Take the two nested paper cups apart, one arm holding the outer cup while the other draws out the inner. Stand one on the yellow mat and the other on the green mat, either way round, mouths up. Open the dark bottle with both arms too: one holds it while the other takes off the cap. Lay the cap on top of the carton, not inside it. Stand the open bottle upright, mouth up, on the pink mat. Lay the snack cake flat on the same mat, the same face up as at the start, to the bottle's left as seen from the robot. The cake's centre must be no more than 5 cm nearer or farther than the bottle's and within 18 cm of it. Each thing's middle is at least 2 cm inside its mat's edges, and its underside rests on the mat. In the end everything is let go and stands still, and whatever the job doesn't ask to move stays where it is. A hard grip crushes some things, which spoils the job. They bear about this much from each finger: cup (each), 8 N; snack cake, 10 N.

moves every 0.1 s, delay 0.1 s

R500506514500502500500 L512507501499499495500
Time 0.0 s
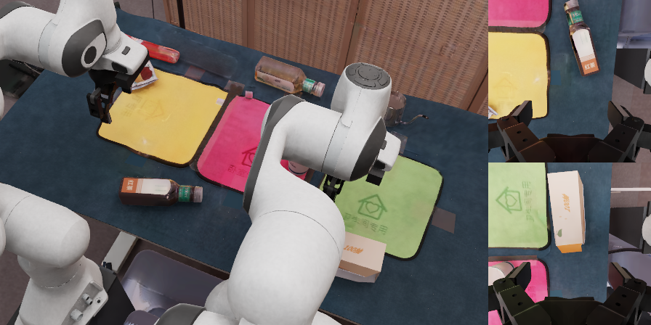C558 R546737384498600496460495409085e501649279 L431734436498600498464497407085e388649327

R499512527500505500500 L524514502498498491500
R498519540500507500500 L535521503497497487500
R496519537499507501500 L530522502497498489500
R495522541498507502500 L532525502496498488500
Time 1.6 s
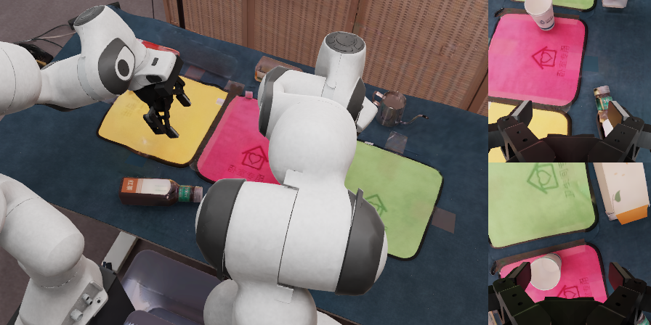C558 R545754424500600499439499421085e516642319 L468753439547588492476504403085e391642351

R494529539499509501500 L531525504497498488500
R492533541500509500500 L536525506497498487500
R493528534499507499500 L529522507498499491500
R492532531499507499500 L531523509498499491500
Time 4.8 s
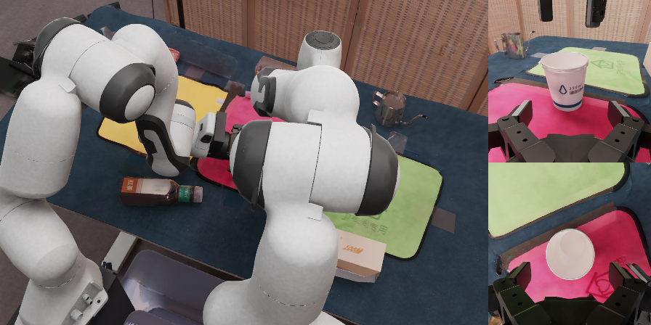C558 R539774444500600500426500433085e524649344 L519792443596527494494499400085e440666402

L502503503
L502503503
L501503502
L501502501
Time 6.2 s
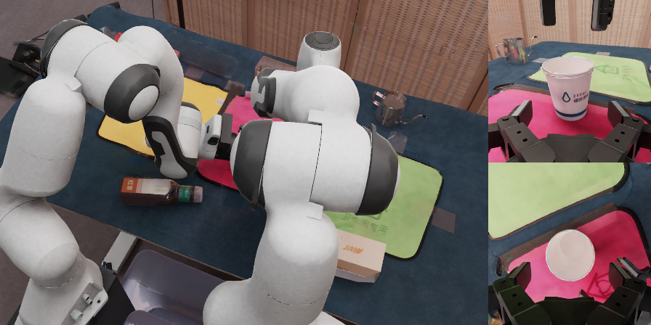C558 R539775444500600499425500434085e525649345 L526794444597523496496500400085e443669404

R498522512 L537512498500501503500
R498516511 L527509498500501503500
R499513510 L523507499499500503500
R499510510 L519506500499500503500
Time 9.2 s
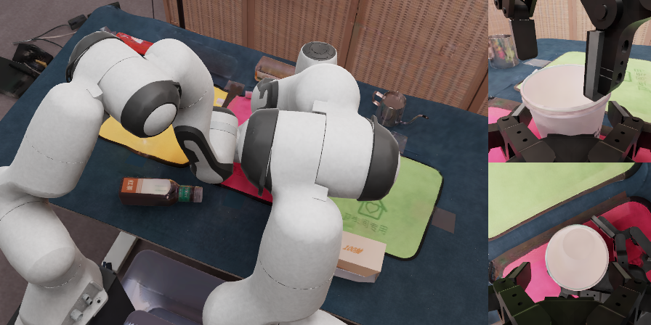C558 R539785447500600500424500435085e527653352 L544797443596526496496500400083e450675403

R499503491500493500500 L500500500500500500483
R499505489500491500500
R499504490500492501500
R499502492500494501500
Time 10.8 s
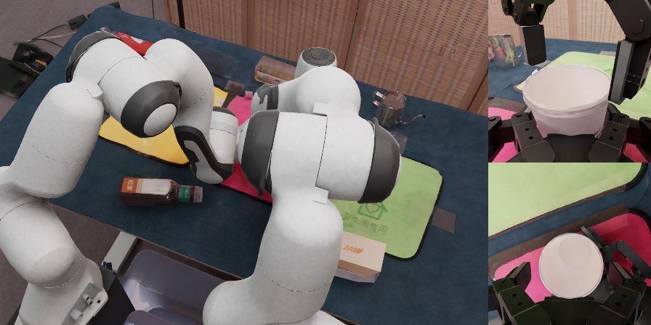C558 R539786444500600499429500429085e527652351 L544797443596526496496500400066e450675403

hold
hold
hold
hold
hold
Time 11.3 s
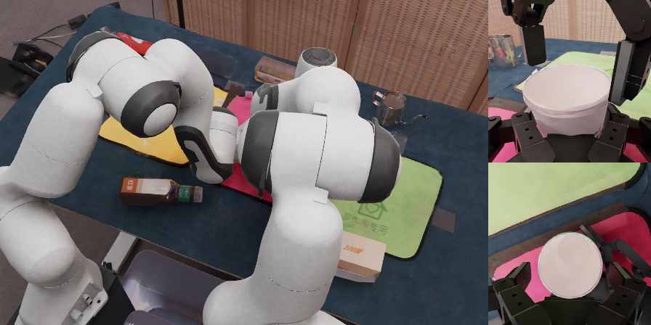C558 R539786444500600499429499430085e527652351 L544797443596526496496500400066e450675403

R500500500500500500481
R501500499500500500481
R501500499500500500482
hold
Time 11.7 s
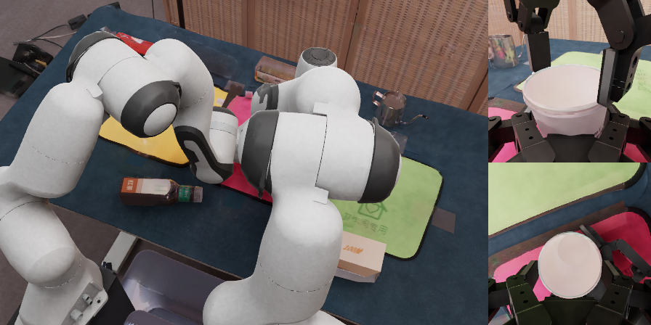C558 R539786444500600499429499430066e527652351 L544797443596526496496500400066e450675403

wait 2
R501498499
R501495500
R501489500
R501483500
R502474501
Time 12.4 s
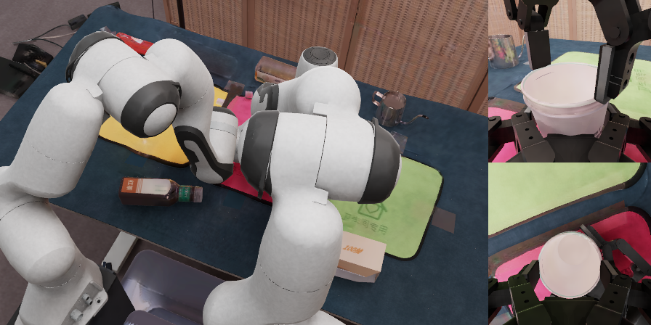C558 R539784444499600500429500430066e526652350 L544797443597526496496500400066e450675403

R502466501
R503459501 L499497500
R502457502 L499494500
R502464502 L499492500
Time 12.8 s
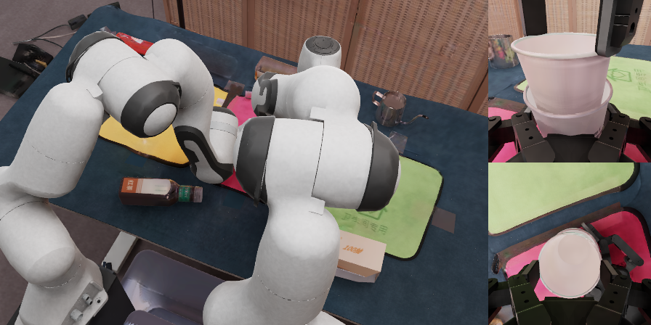C558 R540774445500600501429500430066e525649345 L544797443596526496496500400066e450675403

R501469502 L499492500
R501476501 L499492500
R501480501 L499492500
R501483501 L499492500
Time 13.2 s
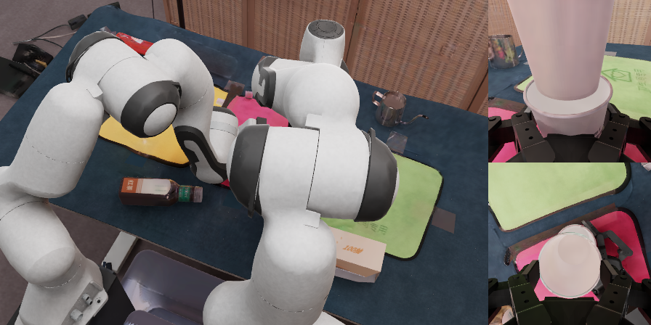C558 R540766445500600501429501429066e523647341 L544796444597526496496500400066e450675403

R501486501 L499493500
R501487501 L499495499
R501488501 L498498497
R501488501 L497500496
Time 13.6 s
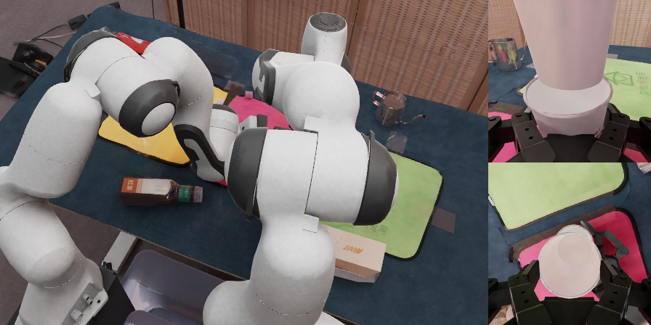C558 R540762446500600501429501429066e523647339 L545794444597526496496500400066e450674402

R500488501 L497501496
R500490501 L499501497
R500493500
R500495500
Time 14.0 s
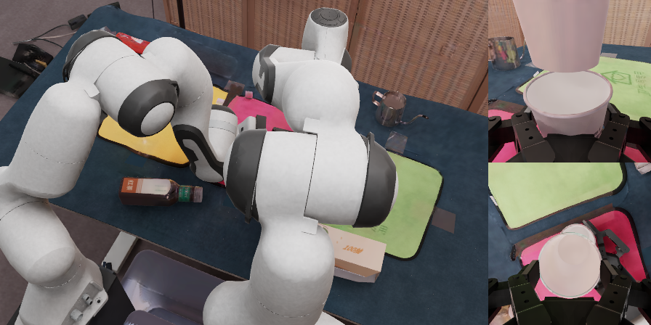C558 R540760446500600501429501429066e522646339 L544795444596526496496500400066e449674402

R500497500
R500497500
R500497500
R501498501
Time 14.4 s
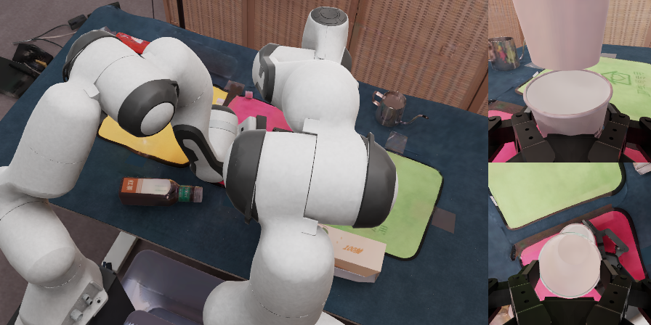C558 R540759446500600500429500429066e522646338 L544795443596526496496500400066e449674402

R501499501
hold
hold
hold
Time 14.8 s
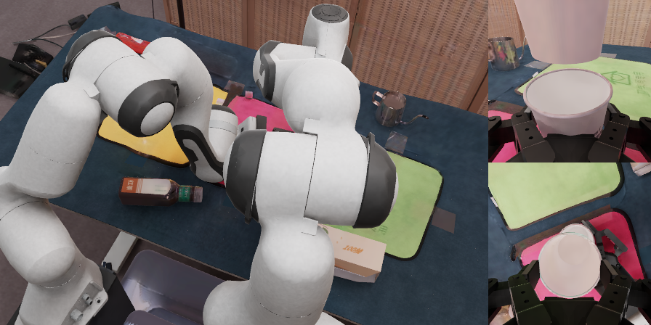C558 R541758446500600500429499429066e522646338 L544795443596526496496500400066e449674402

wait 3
R513505494500507500500
R526508487500515500500
R525508487500515500500
R531510483500518499500
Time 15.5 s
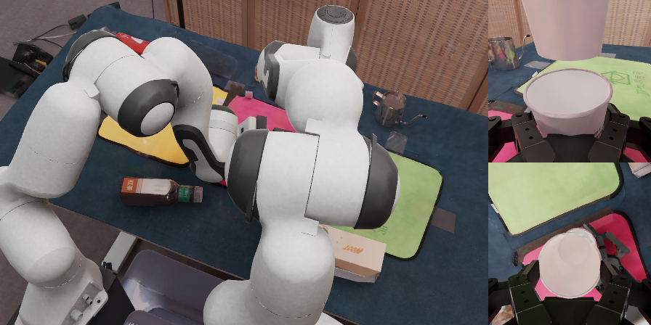C558 R547760443499600499423498437066e523646338 L544795443596526496496500400066e449674402

R532511481501521499500
R524509485502518499500
R523508485502517499500 L490489503
R522507485502517499500 L481478505
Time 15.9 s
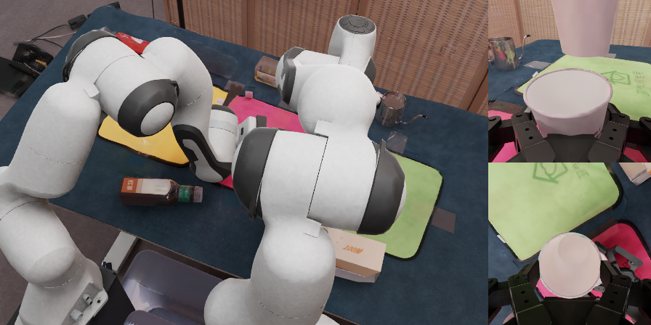C558 R555762439499600498413498450066e525646338 L544794444596526495495500400066e448672402

R523506484502518499500 L471467506
R518504488502514498500 L473471504
R519504487502514498500 L465477503
R520504486503516498500 L459486501
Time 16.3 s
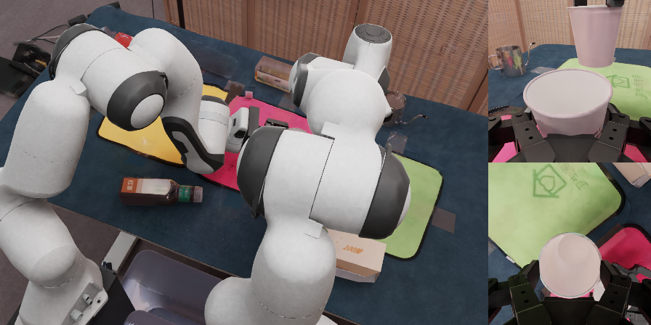C558 R561764436499600497408498460066e526646337 L538787447597526496495503400066e444668402

R524506484503518498500 L452492502497499500500
R518504486502514498500 L462495502497499500500
R519504486502514499500 L461496503497499500500
R520504486502516499500 L460496504
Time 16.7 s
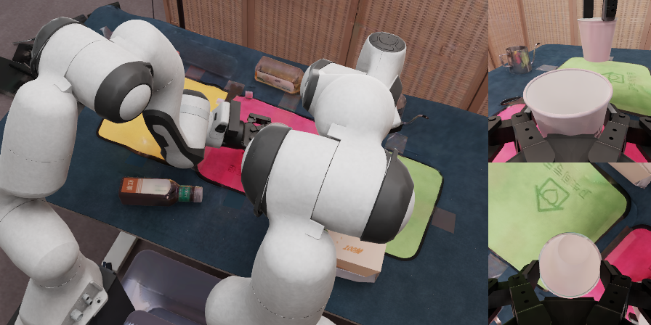C558 R568766432499600498404498473066e528646337 L526786449597526496495502400066e438664402

R523505485502518498500 L455496505
R518504488502514498500 L463496504
R518507488502514498500 L462496504
R518509488502515498500 L460496504
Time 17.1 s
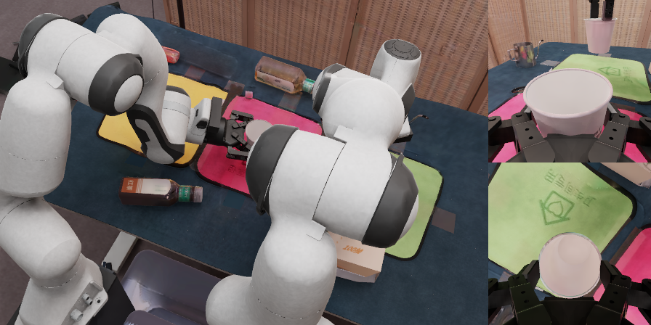C558 R575767428499600498401498488066e529646336 L513786451596526495495501400066e433663403

R520511487502517498500 L455496505
R516510490502514499500 L464496504
R513516493502511499500 L462496505
R510522496502508499500 L461496504
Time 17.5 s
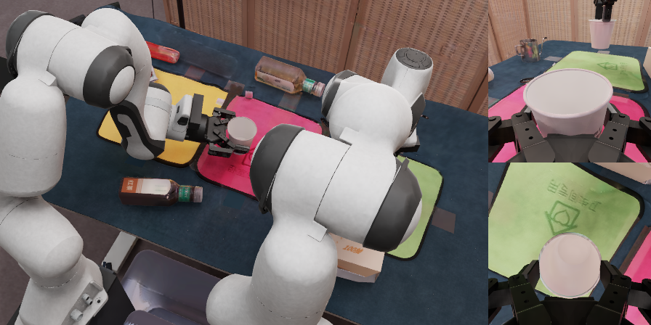C558 R580769425499600498400499498066e530647336 L502786453596526495495500400066e430662405

R509529497502507499500 L456496505
R507525498501506499500 L465496504
R505528499501505499500 L463496506
R503529500501504498500 L461496505
